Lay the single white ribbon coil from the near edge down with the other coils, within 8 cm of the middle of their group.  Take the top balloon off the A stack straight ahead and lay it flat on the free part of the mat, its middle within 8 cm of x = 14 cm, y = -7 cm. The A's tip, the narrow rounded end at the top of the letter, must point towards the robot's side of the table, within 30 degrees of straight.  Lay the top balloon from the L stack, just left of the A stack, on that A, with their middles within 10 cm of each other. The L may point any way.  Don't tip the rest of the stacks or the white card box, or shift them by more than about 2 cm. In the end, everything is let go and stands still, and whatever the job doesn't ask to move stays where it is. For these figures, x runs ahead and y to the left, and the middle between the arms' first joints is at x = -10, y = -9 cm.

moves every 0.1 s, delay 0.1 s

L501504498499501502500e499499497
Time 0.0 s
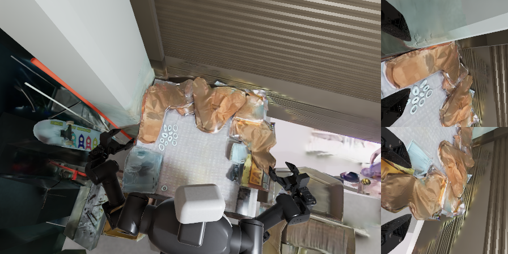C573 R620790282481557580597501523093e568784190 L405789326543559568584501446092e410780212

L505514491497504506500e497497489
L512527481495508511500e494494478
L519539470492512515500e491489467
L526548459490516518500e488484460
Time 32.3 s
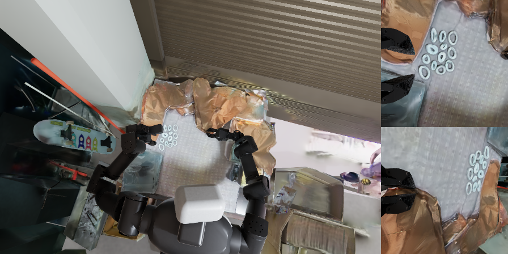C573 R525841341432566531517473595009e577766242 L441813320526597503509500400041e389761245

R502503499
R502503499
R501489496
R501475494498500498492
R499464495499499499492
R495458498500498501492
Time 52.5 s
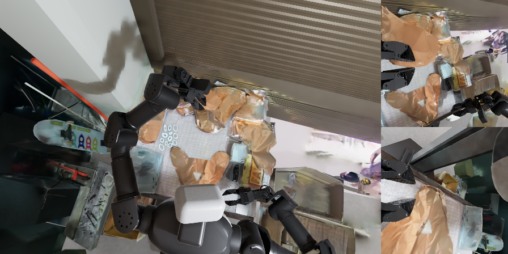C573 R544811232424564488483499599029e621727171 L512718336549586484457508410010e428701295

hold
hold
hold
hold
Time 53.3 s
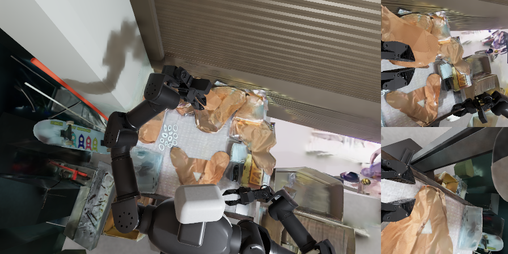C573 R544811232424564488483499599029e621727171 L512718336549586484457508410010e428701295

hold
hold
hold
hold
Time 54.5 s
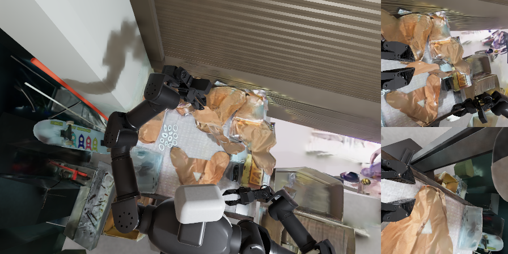C573 R544811232424564488483499599029e621727171 L512718336549586484457508410009e428701295

hold
hold
hold
hold
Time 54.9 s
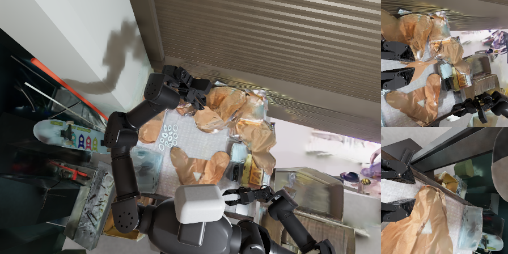C573 R544811232424564488483499599029e621727171 L512718336549586484457508410009e428701295

hold
hold
hold
hold
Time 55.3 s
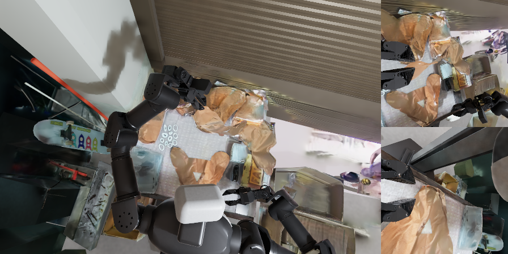C573 R544811232424564488483499599029e621727171 L512718336549586484457508410009e428701295

hold
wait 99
L499506499
L499512499
L499515498499501500492
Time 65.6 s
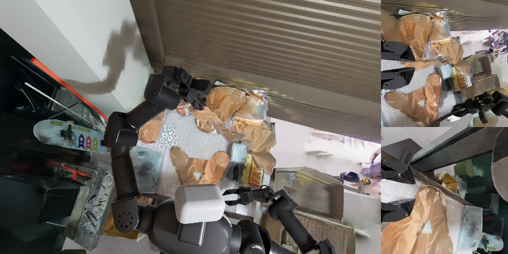C573 R544811232424564488483499599029e621727171 L512719336549586484456509410009e427702295

L499515498e489498498
L499515499e487495497
L495515501500501501492
L497516499
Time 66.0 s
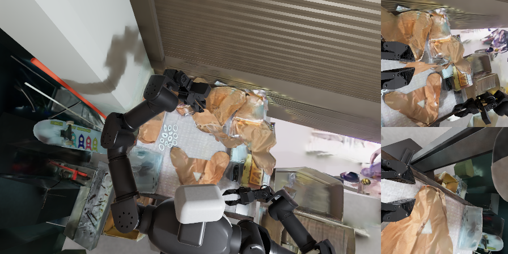C573 R544811232424564488483499599029e621727171 L512725336549585483455508411009e424703295

L499515498
L499515498e491498498
L499516498e491496497
L496516500500501501492
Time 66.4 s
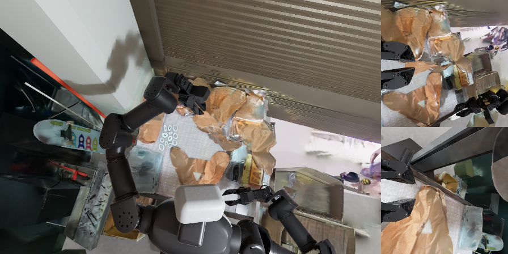C573 R544811232424564488483499599029e621727171 L512730335549585482454508411009e422704294

L497516498
L498517498
L499516498499501500492
L499516498e495501499
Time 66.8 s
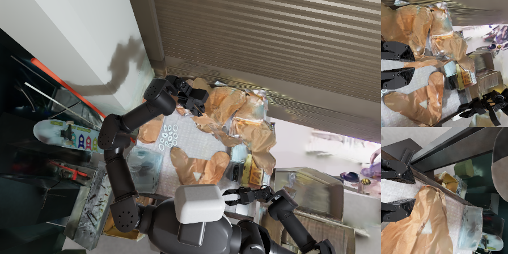C573 R544811232424564488483499599029e621727171 L511736335549585481453507412009e419706294

L499515498e495499498
L495512495500501501492
L495511491
L496511490
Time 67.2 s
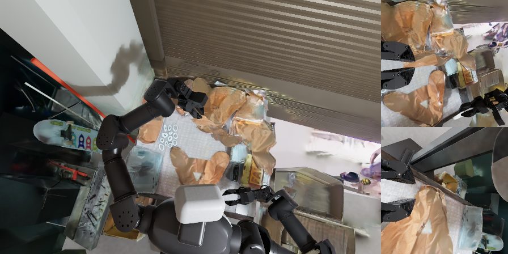C573 R544811232424564488483499599029e621727171 L511741333549585480452507412009e418706293

L496512489499501500492
L495511489
L495511489
L496510489
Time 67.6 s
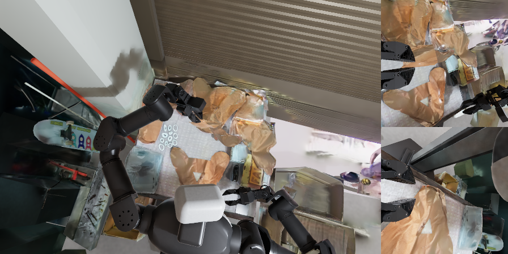C573 R544811232424564488483499599029e621727171 L509746329548585479451506413009e413709292

L497507492
L496504491499501500492
L495502488
L495503486
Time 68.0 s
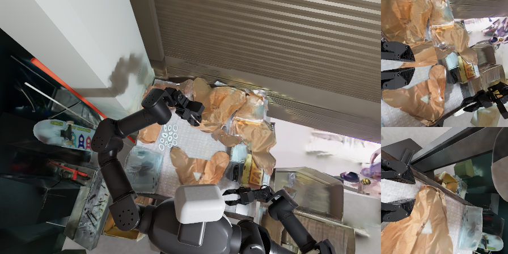C573 R544811232424564488483499599029e621727171 L508748325548585478450506413009e410710291

L495503486
L495503486
L494503486500501499492
L494503486
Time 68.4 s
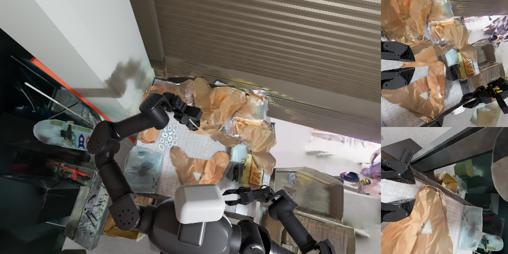C573 R544811232424564488483499599029e621727171 L506749319548585478450506414009e407711289

L495503488
L496502487
L495503486
L494503486499501500492
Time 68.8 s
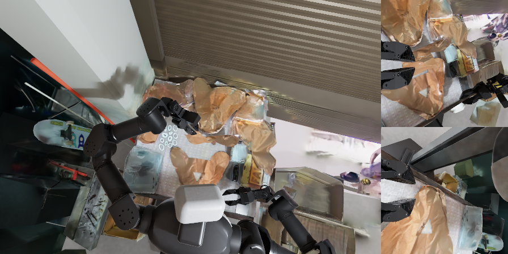C573 R544811232424564488483499599029e621727171 L504750314549584478450506414009e403712287

L494504486
L495504486
L495504486
L495503487
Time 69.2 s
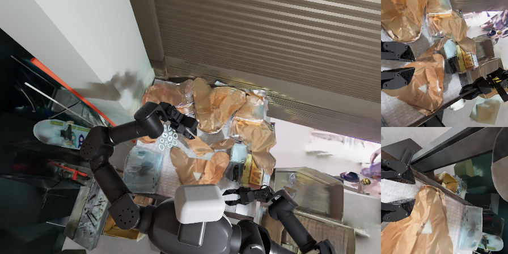C573 R544811232424564488483499599029e621727171 L502751309549584476449505414009e400713285

L495503488500501499492
L495504488
L495505487
L495506486
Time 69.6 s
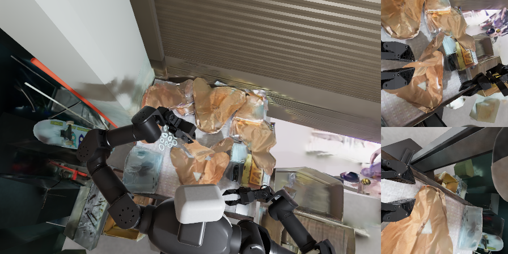C573 R544811232424564488483499599029e621727171 L500753304549584476448506415009e396713282

L495506486
L495506487
L495505487
L494505487499501500492
